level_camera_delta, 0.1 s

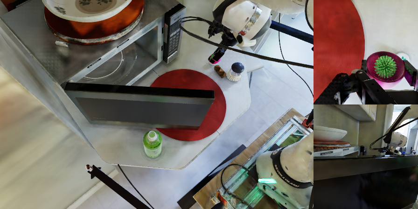R 268 733 618, -28 96 1, 46 12 88, 58. Camera 826, 0 89 45, 100 0 0

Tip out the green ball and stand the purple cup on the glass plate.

R509501505502481482460
